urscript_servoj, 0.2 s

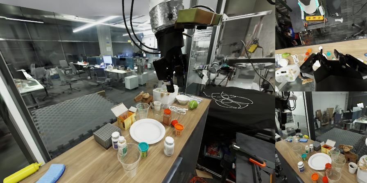R joints 3 -11 11 -128 3 105 20, 415 112 373, -22 -2 -98, 15 99 -5, 47. Camera 286 427 488, 64 -68 -37, -74 -67 -4
servoj([0.0533, -0.1837, 0.1856, -2.2356, 0.0556, 1.8411, 0.3489])
rq_move(110)

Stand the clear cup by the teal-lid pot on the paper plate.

servoj([0.0813, -0.0290, 0.2332, -2.2576, 0.0418, 2.1074, 0.4438])
